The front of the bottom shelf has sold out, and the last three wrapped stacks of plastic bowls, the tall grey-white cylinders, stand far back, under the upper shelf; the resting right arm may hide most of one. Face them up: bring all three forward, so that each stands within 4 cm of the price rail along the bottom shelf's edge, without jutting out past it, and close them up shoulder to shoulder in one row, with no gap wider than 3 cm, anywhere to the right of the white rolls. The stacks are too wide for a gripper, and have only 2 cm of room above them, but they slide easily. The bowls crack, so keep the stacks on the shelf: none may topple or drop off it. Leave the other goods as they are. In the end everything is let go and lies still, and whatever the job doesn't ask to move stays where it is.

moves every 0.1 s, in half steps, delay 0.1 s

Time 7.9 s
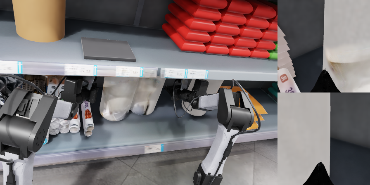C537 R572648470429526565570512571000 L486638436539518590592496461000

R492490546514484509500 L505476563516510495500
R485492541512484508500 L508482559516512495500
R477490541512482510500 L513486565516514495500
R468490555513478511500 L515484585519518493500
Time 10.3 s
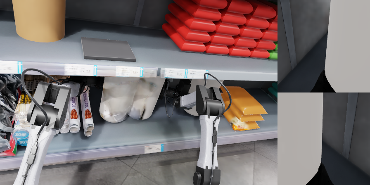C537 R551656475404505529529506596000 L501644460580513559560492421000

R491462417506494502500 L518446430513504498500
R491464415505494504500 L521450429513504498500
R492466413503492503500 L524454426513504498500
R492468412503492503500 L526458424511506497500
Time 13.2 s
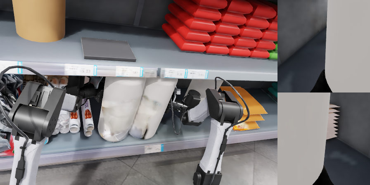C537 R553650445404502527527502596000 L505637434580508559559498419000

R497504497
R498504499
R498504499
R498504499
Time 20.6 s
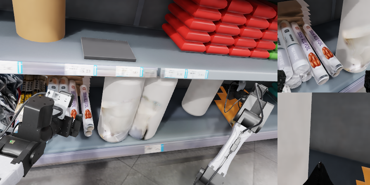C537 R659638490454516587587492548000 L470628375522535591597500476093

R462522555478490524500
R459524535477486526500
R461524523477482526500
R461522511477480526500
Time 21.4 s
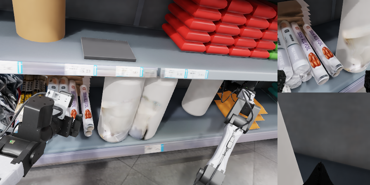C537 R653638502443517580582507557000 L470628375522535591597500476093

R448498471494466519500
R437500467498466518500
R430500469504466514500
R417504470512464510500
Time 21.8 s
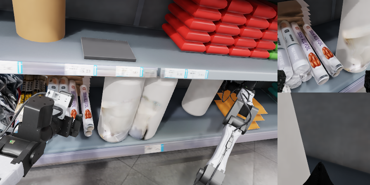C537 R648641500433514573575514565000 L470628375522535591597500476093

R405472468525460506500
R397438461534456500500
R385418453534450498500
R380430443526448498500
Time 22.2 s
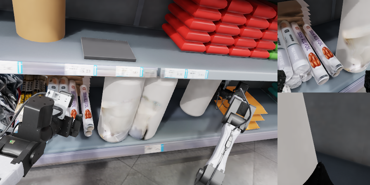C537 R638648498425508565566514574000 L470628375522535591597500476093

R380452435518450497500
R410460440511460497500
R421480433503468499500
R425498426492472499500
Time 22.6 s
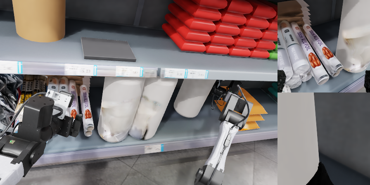C537 R626648494416506554554507584000 L470628375522535591597500476093

R437490434491476501500
R428494429487476500500
R422518423479478502500
R431546428468482507500
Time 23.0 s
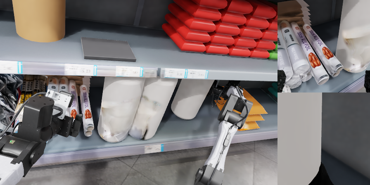C537 R621644489413511548549500587000 L470628375522535591597500476093

R424568421465480510500
R422570423470480509500
R435548433475482511500
R434546431480486510500
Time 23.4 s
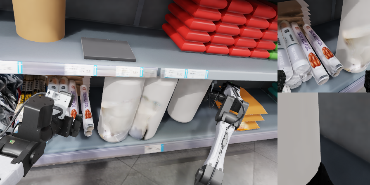C537 R613652481410516541542506591000 L470628375522535591597500476093

R434548424482490511500
R447534437484494512500
R446500447501496504500
R448480452513496500500
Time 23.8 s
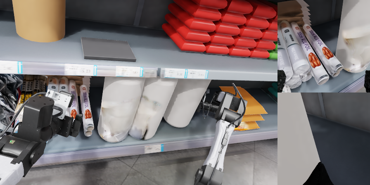C537 R606667472408516536538520590000 L470628375522535591597500476093

R458470459510498501500
R455482463510496503500
R454496460507496504500
R457496457500496506500
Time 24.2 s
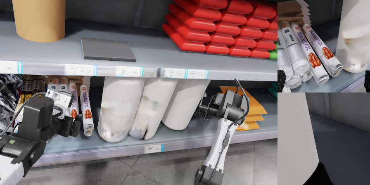C537 R601669465408517536539515591000 L470628375522535591597500476093

R456490459500496506500
R460482462502496507500
R462480461500496506500
R468474469500496506500
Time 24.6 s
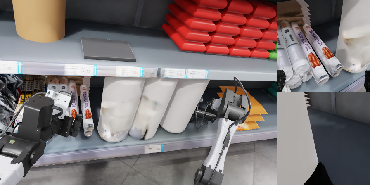C537 R597672460408517536538515591000 L470628375522535591597500476093

R469472471500496506500
R470470468498496506500
R469470467498496508500
R467470466498496508500
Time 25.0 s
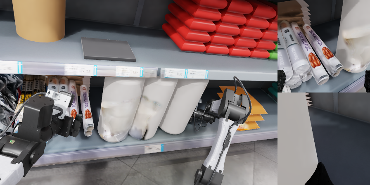C537 R595673459408517536539513591000 L470628375522535591597500476093

R472472470498496508500
R472470470496494507500
R474470471498494508500
R472470468498494508500
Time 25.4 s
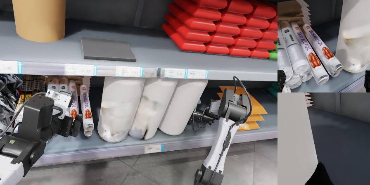C537 R594673457408517536539514591000 L470628375522535591597500476093

R474470469498496508500
R475470473496496507500
R478472476496496507500
R479472479496494507500
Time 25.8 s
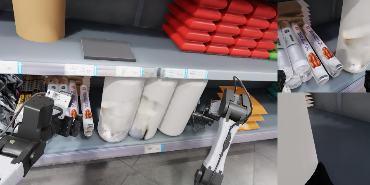C537 R593672456408517536539514591000 L470628375522535591597500476093

R480472477498494508500
R482472477498494508500
R484474478498496508500
R487478481498496508500
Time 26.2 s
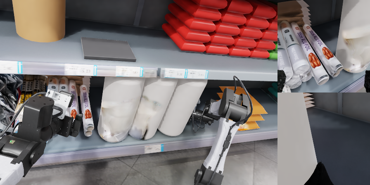C537 R591671455408517536538513592000 L470628375522535591597500476093

R490488486496496507500
R495494494496498507500
R497496495
hold
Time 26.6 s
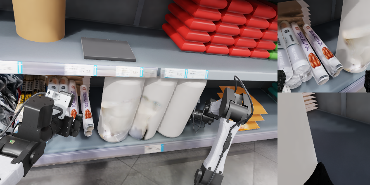C537 R590669454407515534537515592000 L470628375522535591597500476093

hold
hold
hold
hold
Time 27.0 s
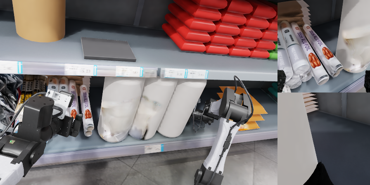C537 R590669454407514534536517592000 L470628375522535591597500476093

hold
hold
R501502503
R506502508
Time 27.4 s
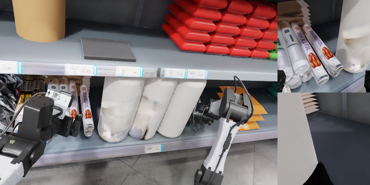C537 R590669453407514534536518592000 L470628375522535591597500476093

R510504514
R528500524502506494500
R548496534503512490500
R572490525502522486500
R593486513501530484500
R582486507501528484500
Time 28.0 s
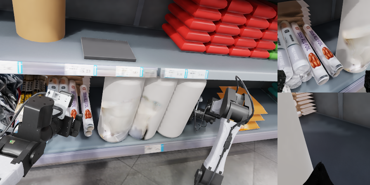C537 R596667455409514539541517589000 L470628375522535591597500476093

R578478493502530482500
R574476484502532480500
R573482481502534480500
R582478480503538478500
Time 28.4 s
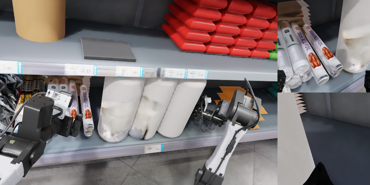C537 R605661450415518550553517583000 L470628375522535591597500476093

R586476479503542478500
R577482483503538478500
R579478481505538478540
R577480483505538478540
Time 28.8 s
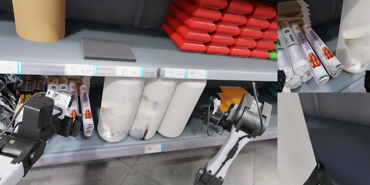C537 R613656444425522563566513574013 L470628375522535591597500476093

R571486483504536482540
R566486485504534482540
R562488490504530482540
R557492493504528482529
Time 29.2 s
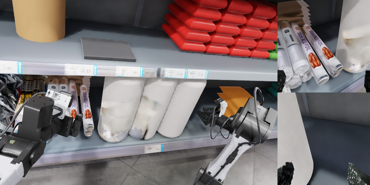C537 R619653438435523572575511565081 L470628375522535591597500476093

R554492496504526482513
R546498502503522484505
R543498503502520486500
R541500503502518486500
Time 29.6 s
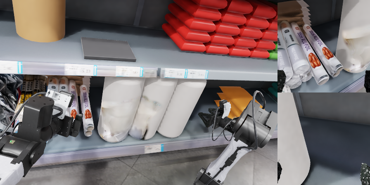C537 R622652436440524576579509560093 L470628375522535591597500476093

R542498499502520486500
R543496497503520484500
R543496497503520484500
R541496503503518484500
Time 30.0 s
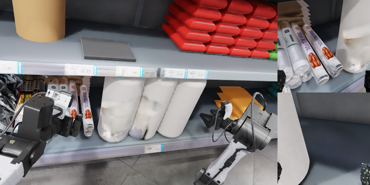C537 R623651434443524578582508557093 L470628375522535591597500476093

R537500508502514486500
R534504511502514486500
R532504510502512488500
R532504510502512488500
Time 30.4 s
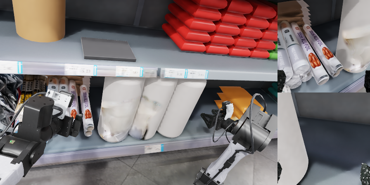C537 R624650434444524579582508556093 L470628375522535591597500476093

R532504510502512488500
R529502509502510488500
R520502509501508490500
R513500506502504494500
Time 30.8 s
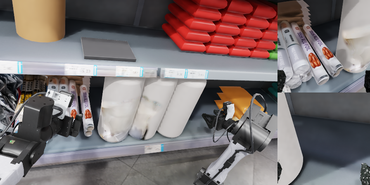C537 R627651434448526582585505552093 L470628375522535591597500476093

R507498504
R503498503
hold
hold
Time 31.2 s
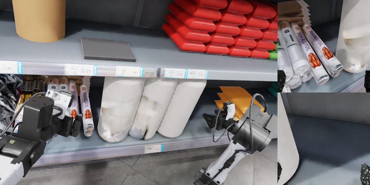C537 R628651435450527582586502551093 L470628375522535591597500476093

hold
hold
hold
hold
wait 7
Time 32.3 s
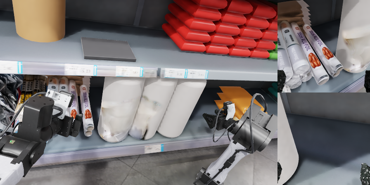C537 R628651435450527582586503551093 L470628375522535591597500476093

done
